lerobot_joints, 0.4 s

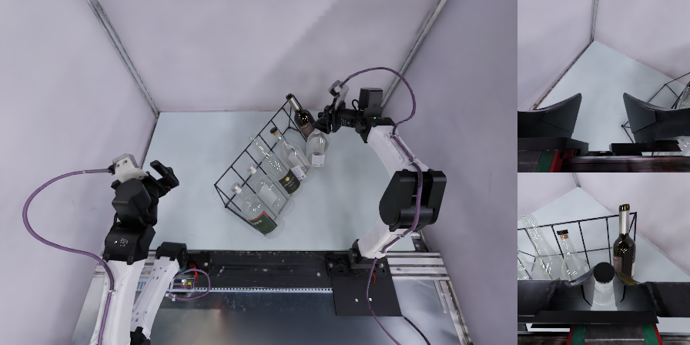R joints 0 99 83 -16 -48 -19, 462 -184 234, 56 75 -36, 77 -63 -9, 32. L joints -5 25 42 -33 -23 -20, 217 343 264, 92 30 -25, 36 -90 25, 86. Camera -121 11 856, 51 3 -86, 1 -100 -2
{"right_j1.pos": 0.4, "right_j2.pos": 99.5, "right_j3.pos": 82.7, "right_j4.pos": -15.6, "right_j5.pos": -48.1, "right_j6.pos": -19.5, "right_grip.pos": 37, "left_j1.pos": -4.6, "left_j2.pos": 25.2, "left_j3.pos": 42.4, "left_j4.pos": -33.1, "left_j5.pos": -22.7, "left_j6.pos": -20.2, "left_grip.pos": 100}

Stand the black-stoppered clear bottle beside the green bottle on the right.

{"right_j1.pos": -1.8, "right_j2.pos": 94.6, "right_j3.pos": 81.9, "right_j4.pos": -10.4, "right_j5.pos": -54.8, "right_j6.pos": -16.3, "right_grip.pos": 0, "left_j1.pos": -4.6, "left_j2.pos": 25.2, "left_j3.pos": 42.4, "left_j4.pos": -33.1, "left_j5.pos": -22.7, "left_j6.pos": -20.2, "left_grip.pos": 100}
